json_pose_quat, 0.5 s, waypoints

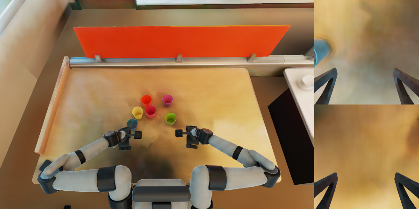R 324 -175 122, 1 20 -98, 100 -7 -1, 90. L 313 193 127, 2 -22 -98, -100 -8 -1, 89. Camera -25 11 1219, 48 1 -88, 0 -100 -1
{"right": {"position": [0.324, -0.175, 0.122], "rotation": [0.072, -0.726, -0.680, -0.073], "gripper": 0.090}, "left": {"position": [0.313, 0.193, 0.127], "rotation": [0.072, 0.729, -0.675, 0.083], "gripper": 0.089}}

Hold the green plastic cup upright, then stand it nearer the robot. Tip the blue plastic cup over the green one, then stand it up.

{"right": {"position": [0.377, -0.165, 0.096], "rotation": [0.223, -0.746, -0.556, -0.290], "gripper": 0.089}, "left": {"position": [0.339, 0.230, 0.104], "rotation": [0.211, 0.764, -0.531, 0.300]}}
